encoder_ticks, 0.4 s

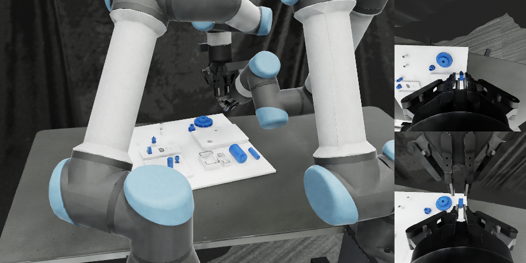R joints -175 -62 127 -200 -86 -4, 597 -50 85, 69 12 -71, 17 -99 0, 11. L joints -212 -51 72 -102 -98 -41, 641 -39 115, -20 -4 -98, 17 -99 0, 24. Camera -603 313 661, 86 -19 -47, -21 -98 0
56,1348,3490,-227,1067,2008,11,-365,1464,2862,892,932,1577,24

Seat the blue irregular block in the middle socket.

56,1348,3490,-227,1067,2008,0,-368,1467,2862,891,931,1576,24
